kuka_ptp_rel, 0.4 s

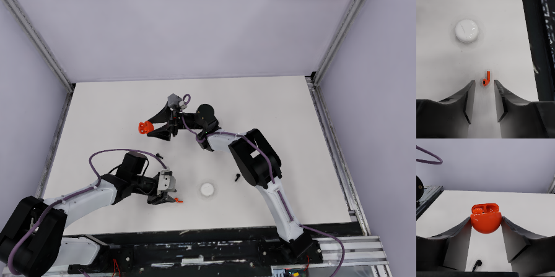R joints 34 140 92 67 -60 16, 400 148 182, -9 98 19, 100 9 1, 49. L joints -27 82 32 -7 51 51, 196 78 56, -5 -85 -53, -100 6 0, 31. Camera -83 -31 918, 50 -2 -86, -4 -100 0

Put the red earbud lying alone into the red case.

R: PTP_REL {A1 -0.01, A2 0.09, A3 0.16, A4 -0.07, A5 -0.01, A6 0.01}
R: GRIP(7.0)
L: PTP_REL {A1 0.00, A2 0.02, A3 0.11, A4 -0.27, A5 0.03, A6 0.13}
L: GRIP(30.9)
